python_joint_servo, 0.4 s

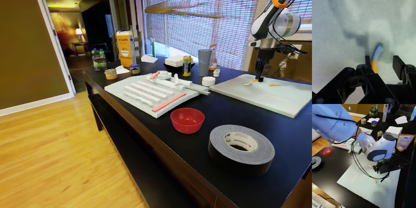R joints -46 48 1 -93 -1 141 -84, 479 -473 36, -1 1 -100, -64 76 2, 40. Camera 180 503 337, 71 -53 -46, -62 -78 -6
arm.servo_j([-0.800, 0.846, 0.021, -1.630, -0.019, 2.469, -1.466])
arm.gripper.move(0.040)

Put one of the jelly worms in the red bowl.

arm.servo_j([-0.798, 0.873, 0.019, -1.601, -0.020, 2.479, -1.463])
